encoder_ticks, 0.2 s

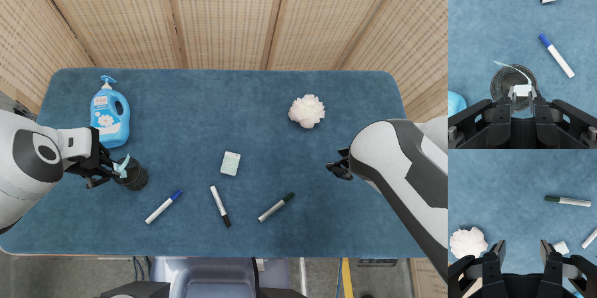R joints -14 -21 1 -152 26 138 56, 428 -304 237, 22 25 -94, -74 68 1, 46. L joints 23 -11 -9 -154 -34 137 72, 396 290 158, 7 -34 -94, -98 -21 0, 18. Camera 201 -21 832, 37 1 -93, 5 -100 1
1894,1808,2055,314,2342,3617,2686,46,2307,1918,1944,297,1664,3603,2871,18

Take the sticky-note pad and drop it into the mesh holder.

1894,1806,2055,312,2343,3617,2686,46,2306,1966,1943,301,1654,3651,2892,0
